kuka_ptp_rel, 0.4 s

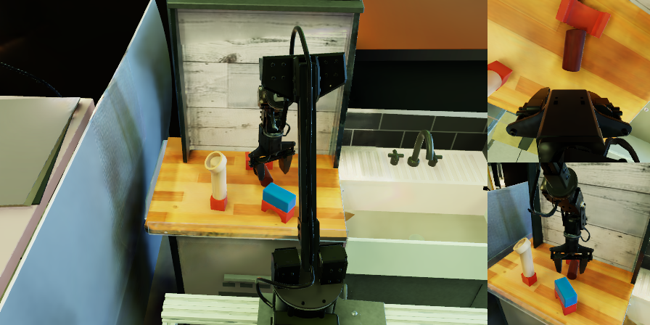R joints 10 25 19 2 45 -20, 324 55 66, 0 1 -100, 48 -88 -1, 46. Camera -416 59 723, 76 5 -65, 7 -100 0

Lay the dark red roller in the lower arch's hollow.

PTP_REL {A1 0.31, A2 4.38, A3 -5.21, A4 -0.05, A5 0.78, A6 9.43}
GRIP(47.6)
